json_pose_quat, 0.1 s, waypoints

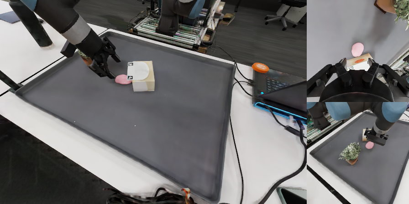R 617 5 86, -33 32 -89, -92 -31 23, 75. Camera 921 311 408, -55 -24 -80, -43 90 3
{"arm": {"position": [0.617, 0.005, 0.086], "rotation": [0.027, -0.773, 0.589, 0.234], "gripper": 0.075}}

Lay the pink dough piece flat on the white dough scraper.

{"arm": {"position": [0.613, 0.002, 0.071], "rotation": [0.028, -0.788, 0.583, 0.197]}}
